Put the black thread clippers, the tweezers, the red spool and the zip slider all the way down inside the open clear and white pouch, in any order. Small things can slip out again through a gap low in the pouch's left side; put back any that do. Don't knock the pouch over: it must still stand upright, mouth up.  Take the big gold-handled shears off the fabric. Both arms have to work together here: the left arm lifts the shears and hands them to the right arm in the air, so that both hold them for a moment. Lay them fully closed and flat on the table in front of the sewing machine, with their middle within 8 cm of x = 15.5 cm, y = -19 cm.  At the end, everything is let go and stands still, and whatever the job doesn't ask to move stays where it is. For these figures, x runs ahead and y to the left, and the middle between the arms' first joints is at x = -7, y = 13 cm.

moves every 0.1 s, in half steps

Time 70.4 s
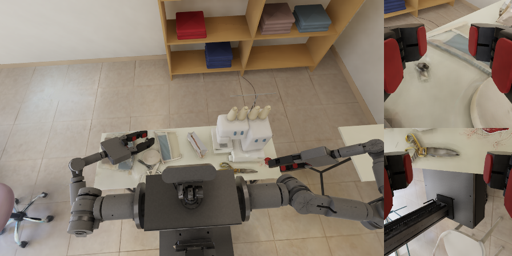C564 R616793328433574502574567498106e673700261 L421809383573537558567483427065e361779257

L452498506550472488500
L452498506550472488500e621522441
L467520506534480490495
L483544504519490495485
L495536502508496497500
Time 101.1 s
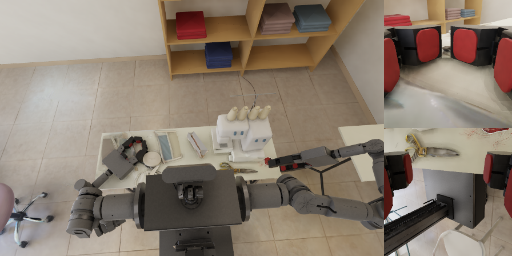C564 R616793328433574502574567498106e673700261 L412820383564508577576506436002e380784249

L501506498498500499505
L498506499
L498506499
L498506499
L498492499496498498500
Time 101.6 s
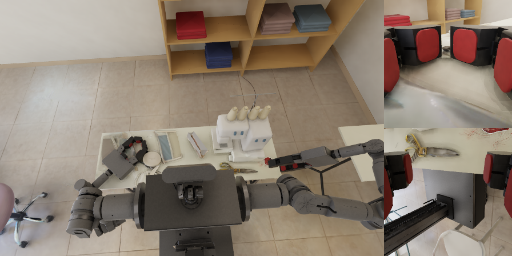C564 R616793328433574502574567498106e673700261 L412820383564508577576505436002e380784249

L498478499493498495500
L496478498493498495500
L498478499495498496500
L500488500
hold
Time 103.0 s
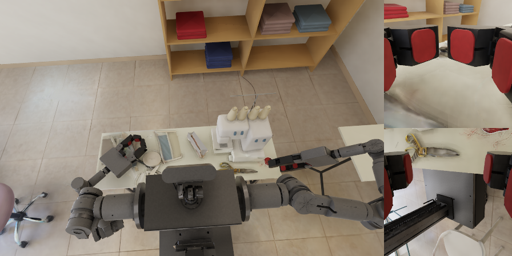C564 R616793328433574502574567498106e673700261 L414811382566516573575495434002e376782247

L587470494457532510500
L613486494443542513500
L615486493445542519500
L611484492449538520500e428450708
L608468490461530521500e477446698
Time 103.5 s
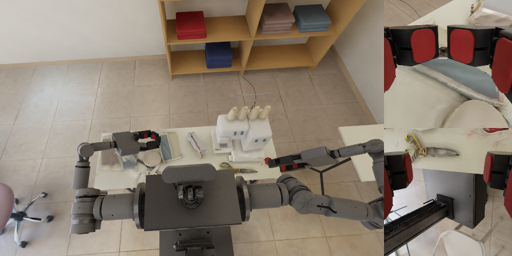C564 R616793328433574502574567498106e673700261 L444806379580552531552467421002e354773281

L607460487472526525500
L602454483482518529500
L600448478490514530500
L593446480498510532500
L592440475503508534500
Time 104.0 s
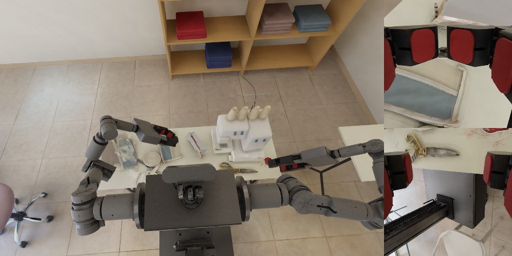C564 R616793328433574502574567498106e673700261 L471794373565576511550469419002e366754321

L591438472510506534500
L589436472513504536500
L585440472512502533500
L583442471511504532500
L566452477508504527500
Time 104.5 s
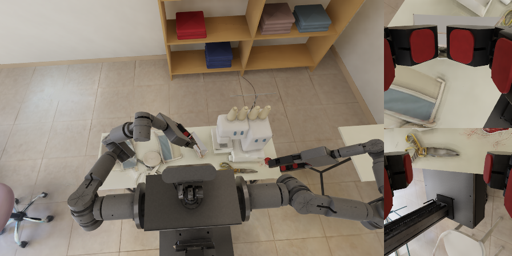C564 R616793328433574502574567498106e673700261 L494778366540590517553493416002e399726342

L552460483507504520500
L536474487505502513500
L521486491503500508500e551482491
L508494497e529500492
hold
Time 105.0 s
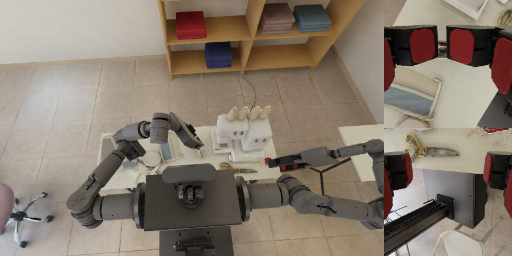C564 R616793328433574502574567498106e673700261 L500774363531593520553501415002e415715341

hold
hold
L509506504500500500490
L517510507
L525520512
L534528516
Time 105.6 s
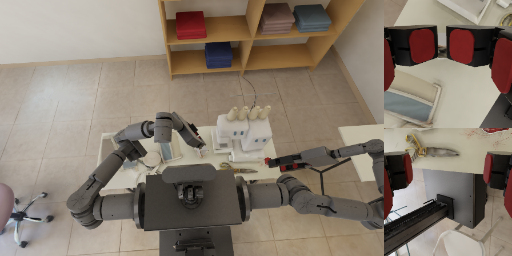C564 R616793328433574502574567498106e673700261 L504777365531593520553501415002e416716341

L526532511
L515532506
L507526503
L502518501
L500510500e504518495
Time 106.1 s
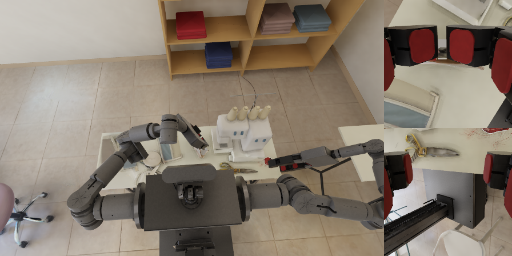C564 R616793328433574502574567498106e673700261 L507784367531593520553501415002e418720340

Le506514496
L498498499500500500534
L500494500500500500534
L499490502500500500540
L499484502500500500516
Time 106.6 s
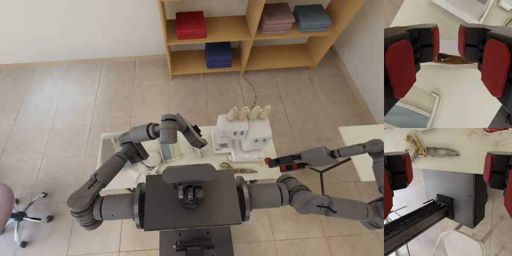C564 R616793328433574502574567498106e673700261 L507782367531593520553501415051e418720340

L497478503500500500534
L495472507500500500530
L495466507500500500530
L494462509500500500533
L498466506500500500505
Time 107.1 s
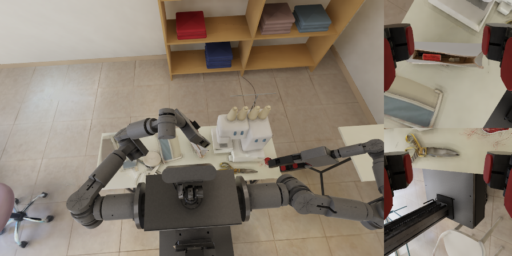C564 R616793328433574502574567498106e673700261 L506774369531593520553501415106e418713340

L499472502
L498480499
L500488500
L500496500
hold
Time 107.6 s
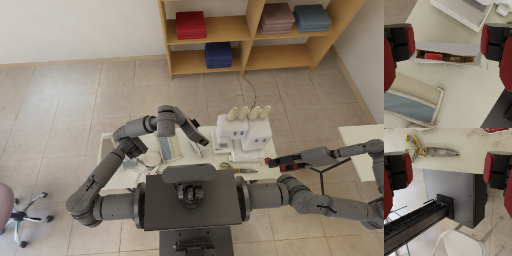C564 R616793328433574502574567498106e673700261 L506771369531593520553501415106e417709341

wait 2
L490504494499500502495
L477510486498500504495
L456522471495502507479
L435534458493502512481
L430548454492500514489e494544500
